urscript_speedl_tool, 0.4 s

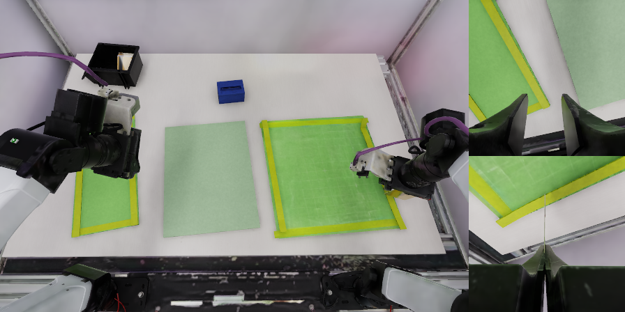R 416 607 218, 6 99 12, 32 -14 94, 1. L -232 539 253, 12 86 50, 97 0 -24, 35. Camera 709, 1 89 45, 100 -1 0

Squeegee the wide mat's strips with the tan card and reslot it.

speedl(in_tool([0.028, 0.062, 0.040, -0.05, 0.03, -0.01]), a=5) # right
rq_move(255) # right
speedl(in_tool([0.000, 0.000, 0.000, 0.00, 0.00, 0.00]), a=5) # left
rq_move(144) # left
